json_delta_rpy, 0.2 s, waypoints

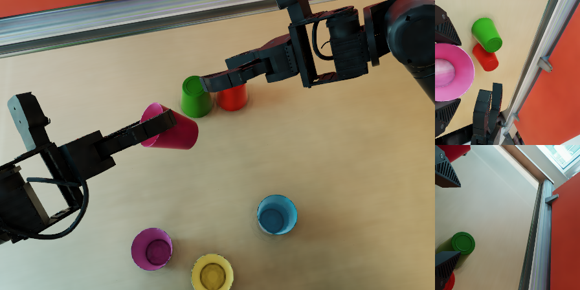R 518 -32 184, 30 74 -60, 60 -64 -49, 90. L 430 82 213, 46 -74 -49, -26 -64 73, 77. Camera 159 38 771, 35 -7 -93, -21 -98 0

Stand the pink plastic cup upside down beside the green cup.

{"right": {"position": {"x": -16.7, "y": -15.5, "z": 14.8}, "rotation": {"roll": 7.4, "pitch": 4.2, "yaw": -3.8}}, "left": {"position": {"x": 4.9, "y": -21.1, "z": 6.4}, "rotation": {"roll": -7.9, "pitch": 2.7, "yaw": 1.9}, "grip": 0.60}}
